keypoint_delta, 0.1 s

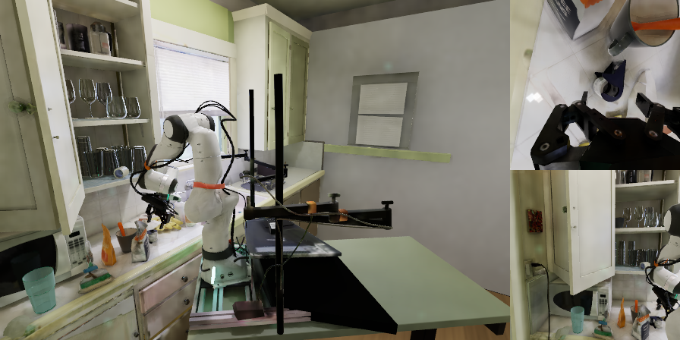R -553 625 1307, -32 94 -8, -89 -27 36, 84. Camera 715, 0 23 97, 100 0 0

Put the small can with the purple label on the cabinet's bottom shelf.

R496526502498500489493497500
